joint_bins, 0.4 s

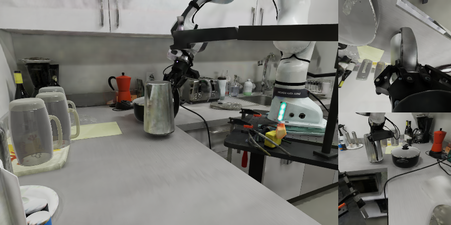R joints -15 11 24 -139 66 146 -128, 494 162 198, 13 59 -79, -98 20 -2, 42. Camera -43 1047 373, 50 -83 -26, -86 -51 0

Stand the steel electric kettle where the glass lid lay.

129 133 128 129 131 131 123 11
